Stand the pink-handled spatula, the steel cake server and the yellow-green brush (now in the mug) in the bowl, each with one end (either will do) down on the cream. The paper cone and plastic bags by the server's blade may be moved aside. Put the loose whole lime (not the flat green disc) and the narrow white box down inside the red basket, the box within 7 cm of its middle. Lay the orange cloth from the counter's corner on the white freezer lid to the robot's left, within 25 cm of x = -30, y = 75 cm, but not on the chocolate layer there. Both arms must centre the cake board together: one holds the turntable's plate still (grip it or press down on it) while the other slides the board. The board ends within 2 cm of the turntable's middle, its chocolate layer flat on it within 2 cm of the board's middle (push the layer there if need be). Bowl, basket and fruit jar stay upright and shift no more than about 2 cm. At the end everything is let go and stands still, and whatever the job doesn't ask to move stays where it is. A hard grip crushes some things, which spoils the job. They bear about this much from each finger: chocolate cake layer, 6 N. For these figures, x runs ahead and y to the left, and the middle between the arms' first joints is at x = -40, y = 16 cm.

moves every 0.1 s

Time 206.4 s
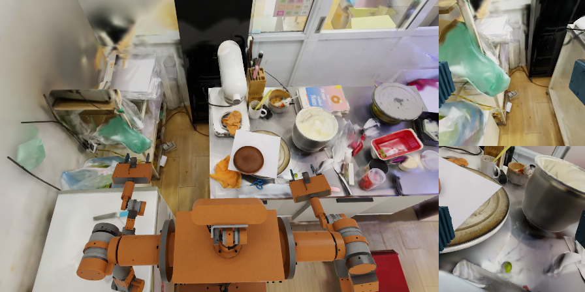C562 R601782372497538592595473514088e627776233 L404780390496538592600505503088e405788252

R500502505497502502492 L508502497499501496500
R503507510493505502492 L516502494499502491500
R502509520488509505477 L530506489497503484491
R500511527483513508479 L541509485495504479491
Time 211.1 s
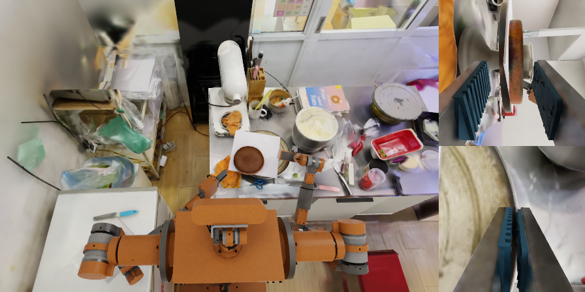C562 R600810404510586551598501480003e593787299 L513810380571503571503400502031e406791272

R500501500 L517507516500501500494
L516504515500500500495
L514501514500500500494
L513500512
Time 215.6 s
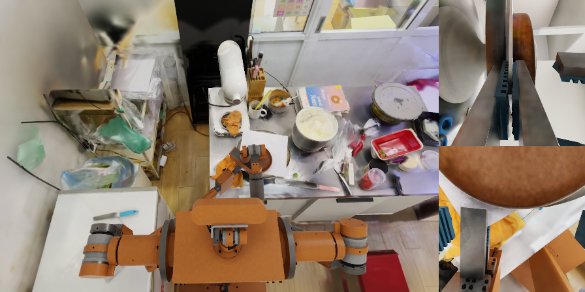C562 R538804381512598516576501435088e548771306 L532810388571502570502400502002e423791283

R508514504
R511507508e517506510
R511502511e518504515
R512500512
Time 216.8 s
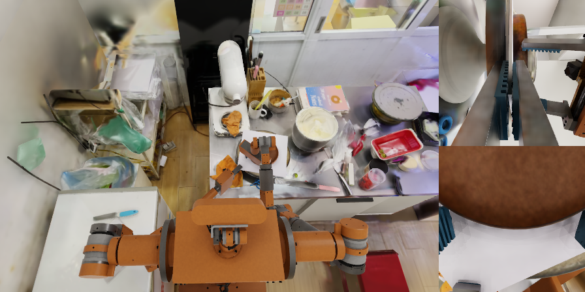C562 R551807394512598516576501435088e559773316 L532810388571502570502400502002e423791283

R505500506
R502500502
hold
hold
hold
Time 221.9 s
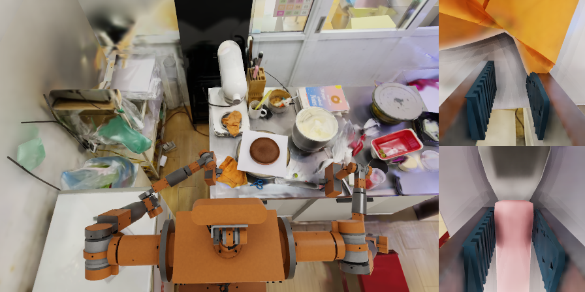C562 R646839367491600502518499598025e649775288 L498839383517598499497500400017e425769334

R500500500500500500489 L502500499500500500478
L500500500500500500490
hold
hold
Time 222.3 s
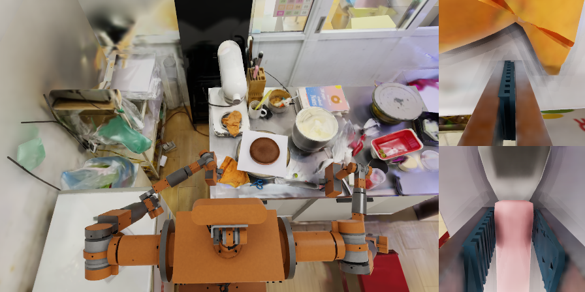C562 R646839367491600502518499598025e649775288 L498839383518598499498500400000e426770333

hold
hold
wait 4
R500492500500495500490 L496493498500500500514
R500484500500491500490 L492486496500500500509
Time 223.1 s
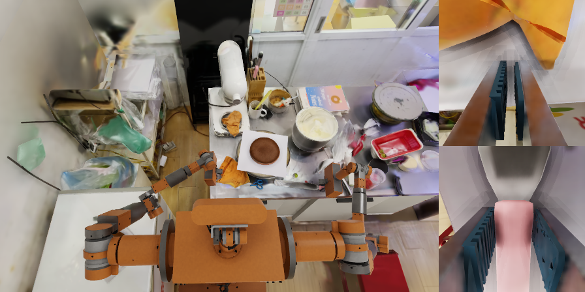C562 R645838366490600501513500599025e650774288 L497837383518598499497500400008e425770332

R501469501500486500490 L494488494500496500518
R501456502500481500490 L496492492500492500514e506513482
R502446503501486499490 L500496488500489500527e511517475
R502440502501493499490 L504499483500487500520
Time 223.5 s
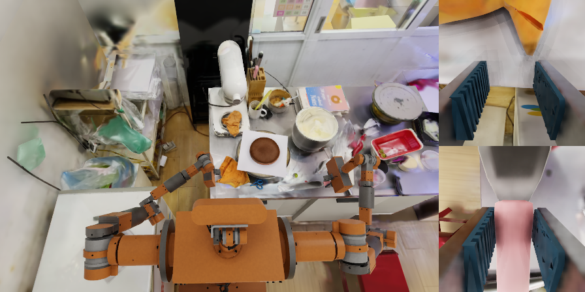C562 R645818366490600498491501600025e655769294 L495834379517599502511500401039e426775326

R496441507501502500490 L503499487500489500522
R490445513501508500490 L503500490499491500513
R474467525501518499490 L501500494500495500505
R460487535501527499490 L501500498e506504491
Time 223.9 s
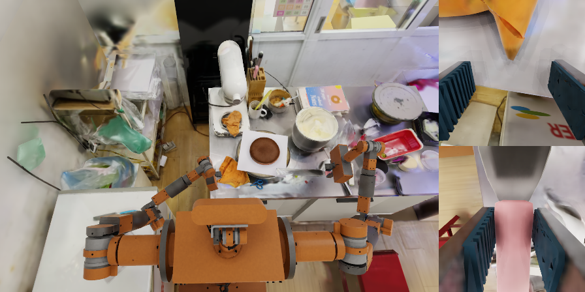C562 R638799374492600501513500599025e652767307 L496833376516599504522500402056e427777322

R451493539501530501490 Le507503493
R450494541501532501490
R449494541501531501490
R449493540501531501490
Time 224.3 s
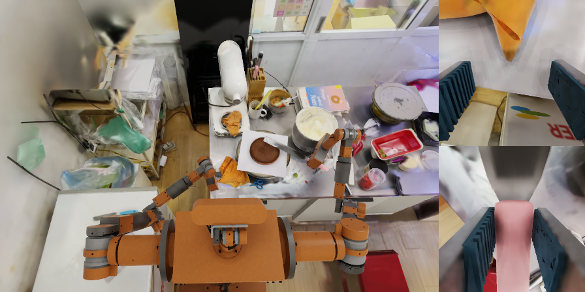C562 R617797390493600506559499580025e631770324 L496833375517599504522500402056e429778320

R448495540500530501490
R448498540500529501490
R448501539500527500490
R449504539500525500490
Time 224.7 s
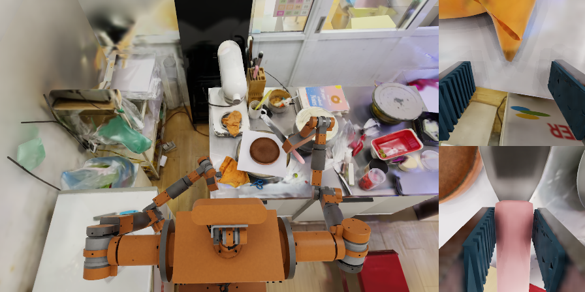C562 R596797407497600508589499545025e609767337 L496833375517599504522500402056e429778320

R449506539500524501490e456485523 Le505502496
R449508538500523501490 Le505502495
R452508536500522500490
R454507534500521501490
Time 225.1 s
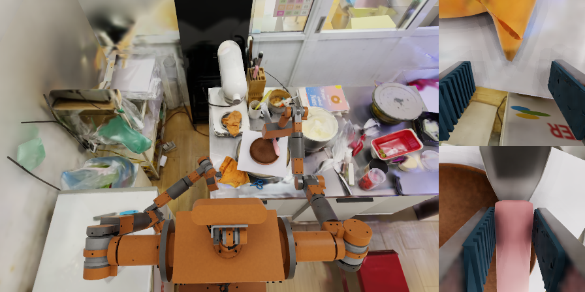C562 R575801424499600509600500510025e591759346 L496833376517599504522500402056e430778319

R465505525500515501490
R476502517500509500490
R488501508500504500490
R496499501
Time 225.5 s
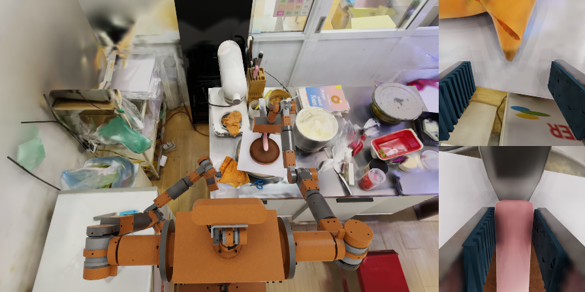C562 R566802430500600509600500497025e583752351 L496833375517599504522500402056e430779319

hold
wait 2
R501501510 L503508501
R501501520 L507515502
R501500524 L510512501
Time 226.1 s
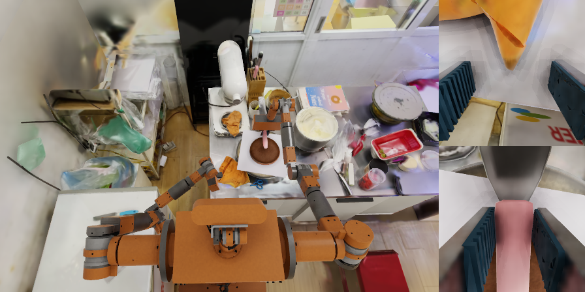C562 R566803435500600509600500497025e583747354 L498837376516599504522500402056e431778319

R502500526 L513507502
R501499519500504500490 L513503503
R500498511500508500490 L511501502
R496499500500508500490 L506501501499500499460
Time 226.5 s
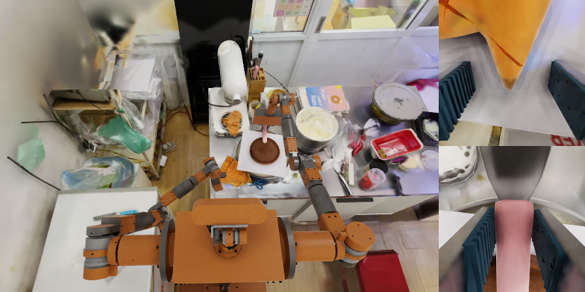C562 R567803442501600509600500490025e583739359 L503839377517599503522500402051e435777320

R493499492500508500490 L501500501499500500460
R492501490500507500490 L500500501500500500460
R491501490500507500490 L501500500500500500467
R491501489500507500490 L500500500500500500479
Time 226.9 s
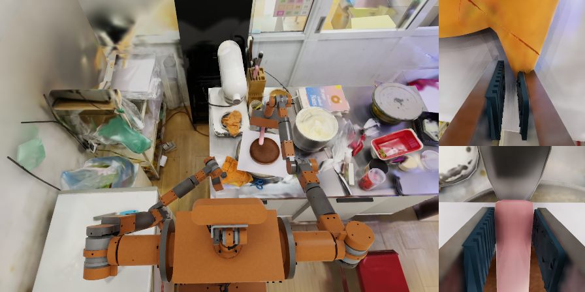C562 R564803438501600509598500479025e581743356 L503839377517599503522499402005e436777320

R492501489500507500490 L500500500500500500491
R494501487500504500490 Le504502496
R495500484e489515487 Le504502496
R497501479500499500490e490520483
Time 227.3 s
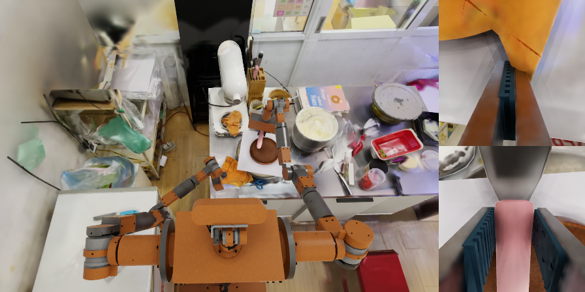C562 R562803432503600509597500475025e578749351 L503839377517599503522500402000e436777320

R496501475500497501490
R499502474500496500490
R501502475500495500490
R501501486500497500490
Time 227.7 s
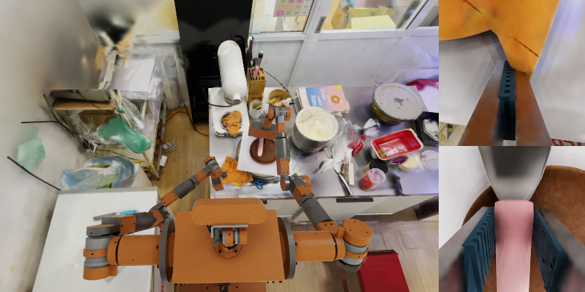C562 R561803421501600509598500481025e577758344 L503839377517599503522500402000e436777320

R500501497
hold
hold
R502490500504499499490 L498490499501500496500
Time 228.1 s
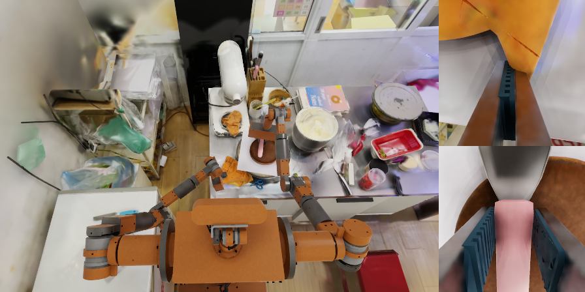C562 R561802421502599510598500481025e577759343 L504838377518598504521500402000e436777319

R504480501508498499490 L495480499502500493500
R511466504515496498490 L495475500502501490500
R518455506521495497490 L497472500502501487500
R532459513520495497490 L507476505504500482500
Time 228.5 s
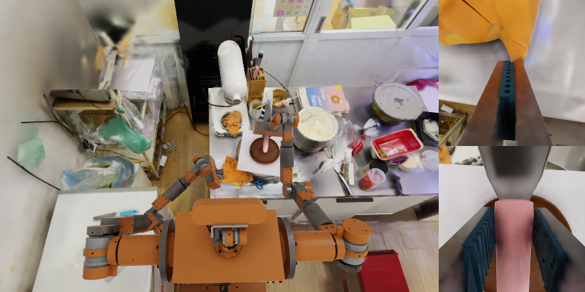C562 R567786424503594534599501488025e581764339 L504827377536593507520500402000e429781315

R544464520517496497490 L518481509505501478500
R551471524514497498490 L522486510504501478500
R554476526512497498490 L526488511504500478500
R558481524509499498490 L532496511503500482500
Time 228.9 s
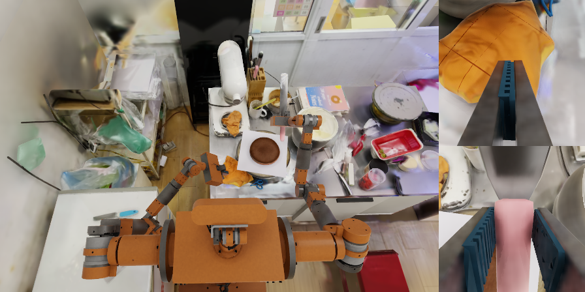C562 R589774434503585553600500494025e595766339 L515820383565575513519500402000e425784310

R559486522507499499490 L536504511502501486500
R561492519505499500490 L531503510502501490500
R562498516503500500490 L524503507501500493500
R562502514 L513501504500500496500
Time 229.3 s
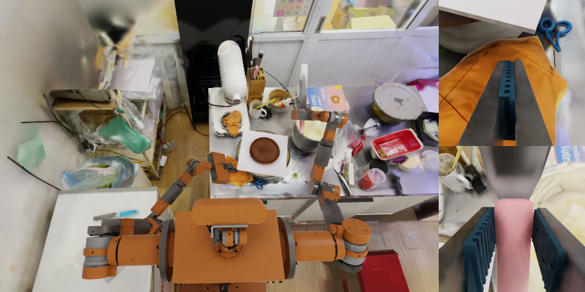C562 R614771443502581559600500496025e610763341 L527822386575565514518500402000e430783310

R561504513 L502500501
R547503509
R534502506
R516501504
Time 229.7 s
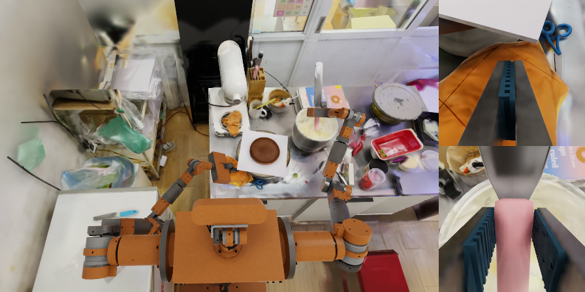C562 R633773447503581559600500495025e620760342 L527822386575564514518500402000e430783310

R504500501
hold
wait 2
L500502500
L500504500
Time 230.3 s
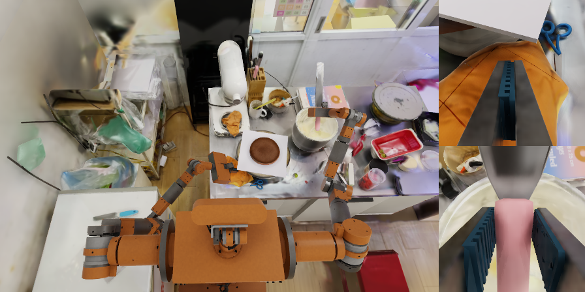C562 R633773447503581558600500495025e620760342 L527822386575564514518500402000e430783310

L500505500
L500504499
L500504500
L500505500
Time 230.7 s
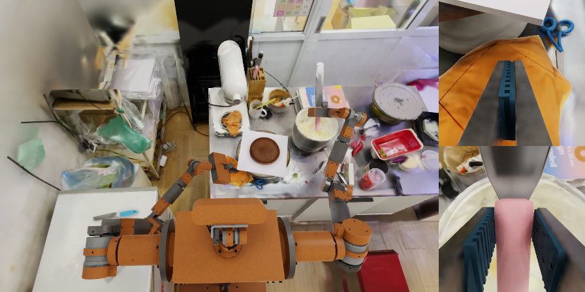C562 R633773447503581558600500495025e620760342 L527824386575564514518500402000e430783310

L500504500
L500504500
L500504500
L500504500
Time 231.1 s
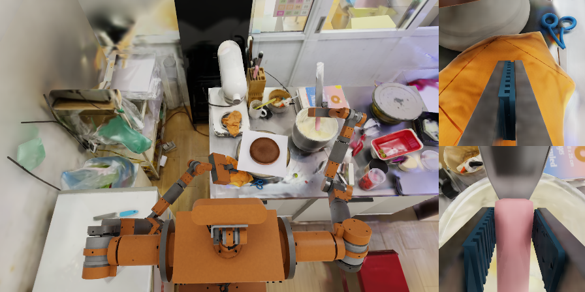C562 R633773447503581558600500495025e620760342 L527826387575564514518500402000e430783310

L500504499
L500504499
L500504500
L500504500
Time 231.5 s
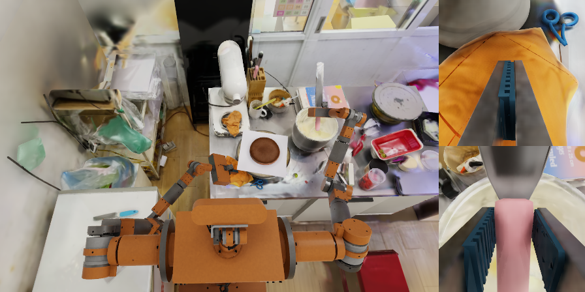C562 R633773447503581558600500495025e620760342 L527827386575564514518500402000e430783309

L500505500
L500504500
L500504500
L500505500
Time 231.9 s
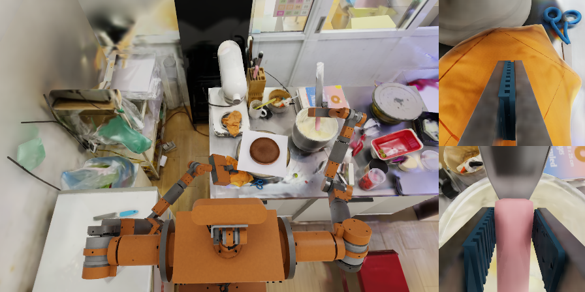C562 R633773447503581558600500495025e620760342 L528829387576564514518500402000e430783309

L500500500
L500500500
hold
hold
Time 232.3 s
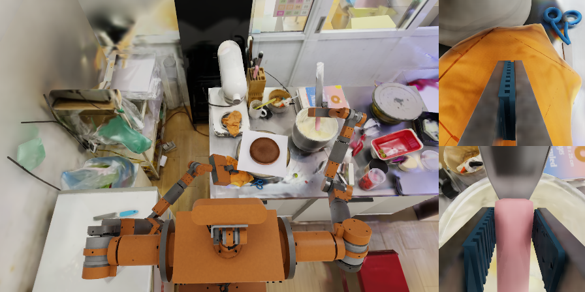C562 R633773447503581558600500495025e620760342 L528829387576564514518500402000e430783309

hold
L494500500
L488500500
L487501500
L487501500
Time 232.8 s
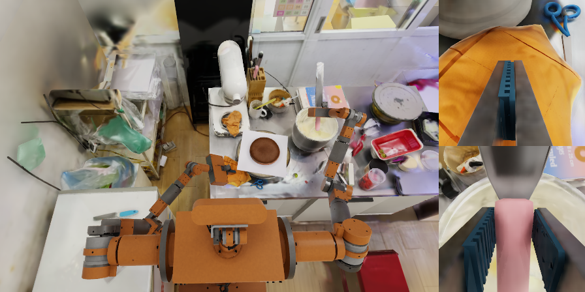C562 R633773447503581558600500495025e620760342 L523829387576564514518500402000e427784309

L486501500
L486501500
L486501500
L486501500
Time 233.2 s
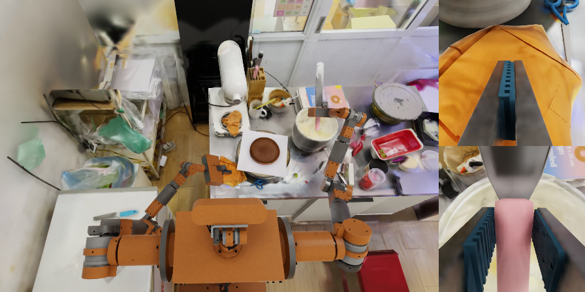C562 R633773447503581558600500495025e620760342 L518829387576563514518500402000e423784308

L486501500
L492501500
L493500500
L490500500
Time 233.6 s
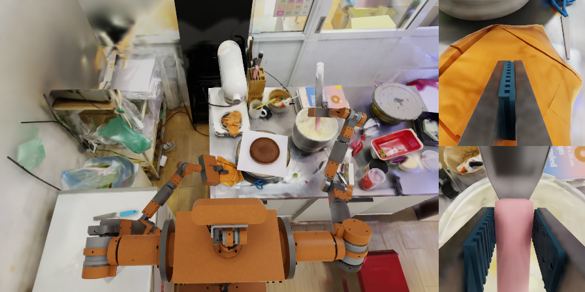C562 R633773447503581558600500495025e620760342 L513829387576563514518500402000e420785307

L489501500
L490501500
L491501500
L492501500
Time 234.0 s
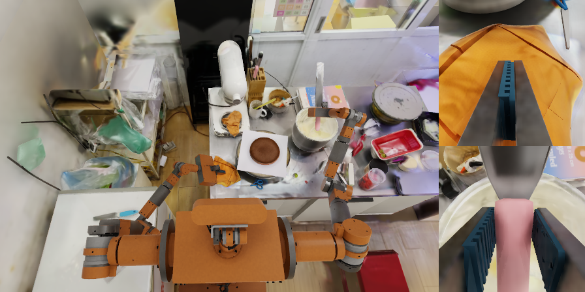C562 R633773447503581558600500495025e620760342 L509829387576563514518500402000e417785307

L493500500
L493500500
L494501500
L494501500
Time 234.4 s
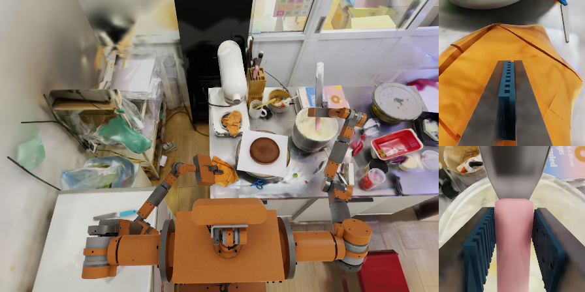C562 R633773447503581558600500495025e620760342 L507829387576563514518500402000e415785306

L495500500
L496501500
L496500500
L495500499
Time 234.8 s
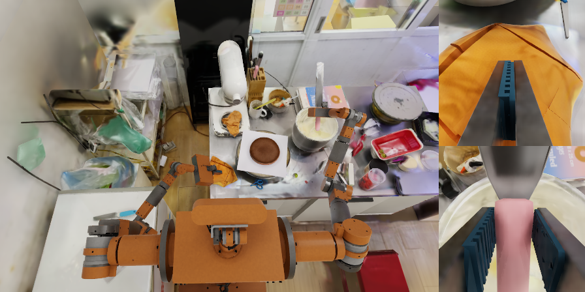C562 R633773447503581558600500495025e620760342 L505829387576563514518500402000e414785306

L495501500
L495501500
L495500500
L495500500
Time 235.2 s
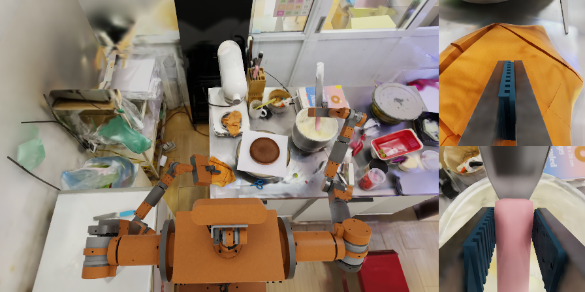C562 R633773447503581558600500495025e620760342 L503829387576563514518500402000e412785306

L495501500
L496501500
hold
hold
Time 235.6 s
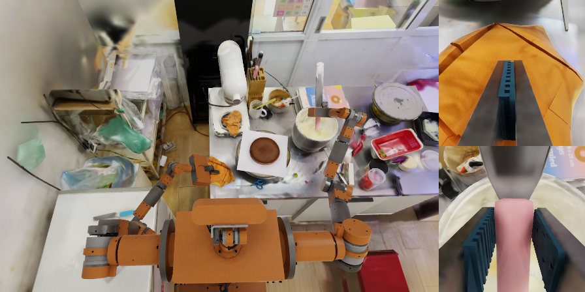C562 R633773447503581559600500495025e620760342 L502829387576563514518500402000e411785306

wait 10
L498500500
L496500500
L496500500
L496500500
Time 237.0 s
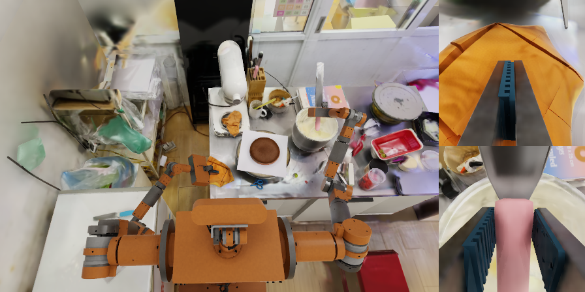C562 R633773447503581559600500495025e620760342 L500829386576563514518500402000e410785305

L496500500
L495500500
L495500500
L496500500
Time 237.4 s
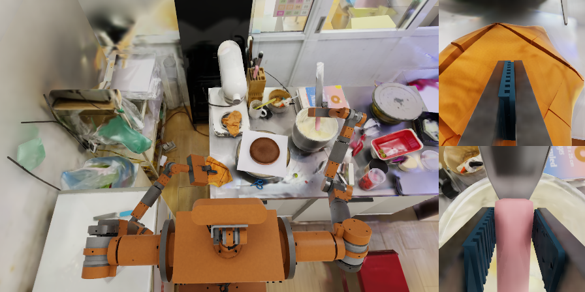C562 R633773447503581559600500495025e620760342 L498829386576563514518500402000e409785305

L498500500
hold
hold
hold
hold
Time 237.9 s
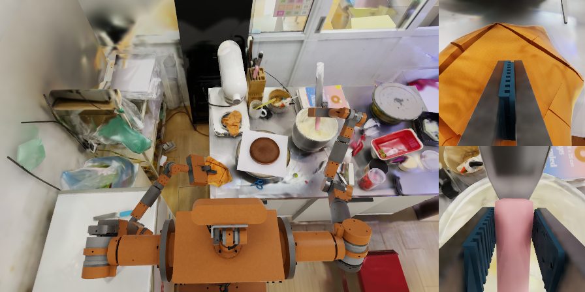C562 R633773447503581559600500495025e620760342 L498829386576564514518500402000e409785305

hold
hold
hold
hold
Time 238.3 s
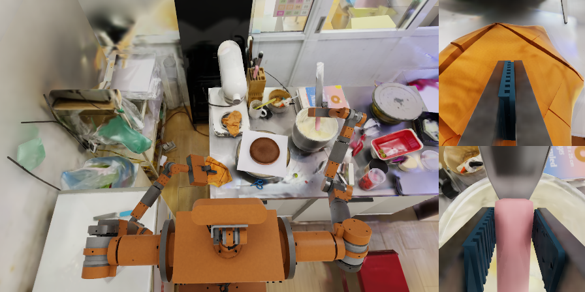C562 R633773447503581559600500495025e620760341 L498829386576564514518500402000e409785305

hold
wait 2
R500512500 L498490500
R499525500 L497479500
R500537498 L494475501496497498514
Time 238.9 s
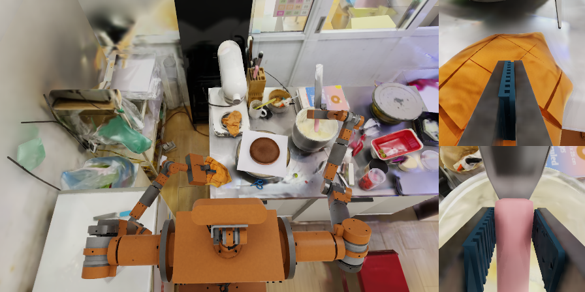C562 R633779448503580560600500495025e620762339 L497824386576564513519498402003e407785305

R500544498 L490476502492495496508
R499542498 L486487503485492493514
R499537498 L483497503479488491510
R500526498 L480500504475485489522
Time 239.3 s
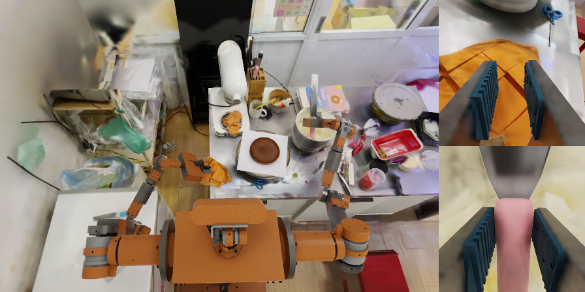C562 R633797447503581559600500495025e619768333 L490819387582557509531470410024e405784306

R500516499 L478500504472484487517
R500507500500500499516 L476500504471484487526
R500502499500500499516 L476500504471484488518
R500500500500500500509 L478501505471483488525
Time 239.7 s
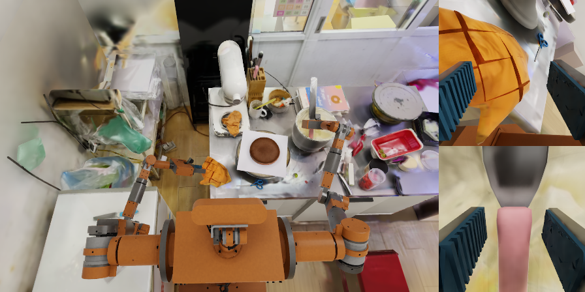C562 R633799447503581559600500495039e618769332 L480819388590543508539428443059e404785305

L479503505471483487517
L486511503472484487518
L492518502472485488510
L496517501477488490510
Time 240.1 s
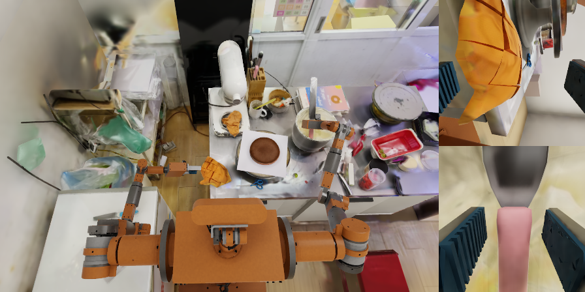C562 R633799447503581559600500495040e618769332 L474825389594530514532406488083e405785303

L497514502482490492506
L505515502489494495500
L513517503495497498500
L509509502
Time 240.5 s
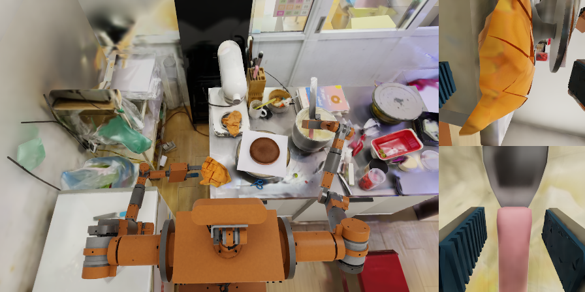C562 R633799447503581559600500495040e618769332 L476831390595526518525403506087e409785303

L503501501
hold
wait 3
R499490493 L510501502
R499479486 L519504503
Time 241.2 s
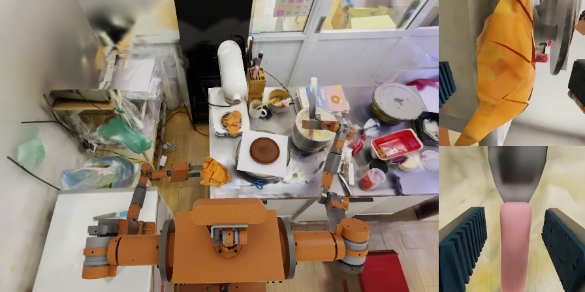C562 R633796445503581559600500495040e618769332 L479832391595526519525403506087e411785304

R498467479500502500500 L524505503
R497459474500504501500 L525505504501501500500
R492464469498513504500 L520503504
R487469465496522506500 L515502503
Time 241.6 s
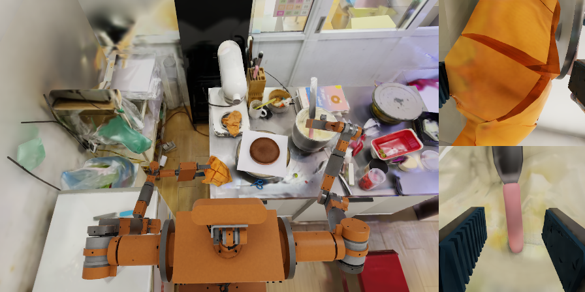C562 R631781432509583555598504479040e616770331 L488834393595526518525403505087e416784307

R483483466495525507500 L508501501500500500460
R483496467495527508500 L502500500500500500460
R483506467495527508500 L500500500500500500460
R483510468495527508500 L500500500500500500460
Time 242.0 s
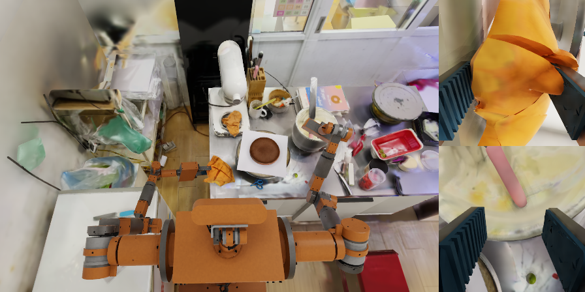C562 R625780417519589542579511440040e605771333 L490834393595526518525403505046e417784308

R483511468494528508500 L500501500500500500460
R483511468494528508500 L500500500500500500461
R482511467495527508500 L500500500500500500473
R483511467495527509500 L500500500500500500486
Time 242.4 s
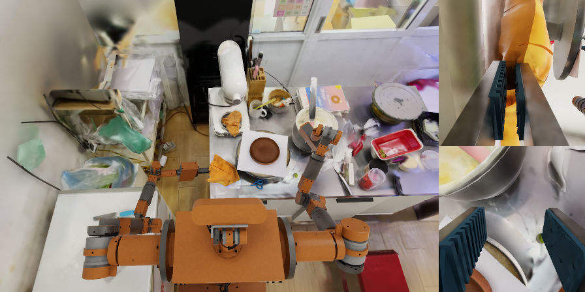C562 R618785402522595524544512411040e593772331 L490834393595526518525403504006e417784308

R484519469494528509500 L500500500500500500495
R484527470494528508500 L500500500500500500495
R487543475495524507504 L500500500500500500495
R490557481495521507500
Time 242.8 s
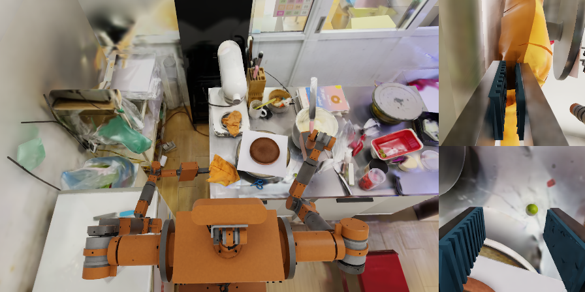C562 R613800390517598508504508400042e584775326 L490834393595526518525403504006e417784308

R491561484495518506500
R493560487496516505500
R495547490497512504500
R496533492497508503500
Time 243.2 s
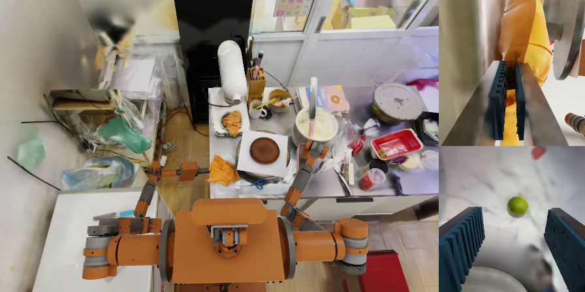C562 R611822385511599499481501402043e579778318 L490834393595526518525403504006e417784308

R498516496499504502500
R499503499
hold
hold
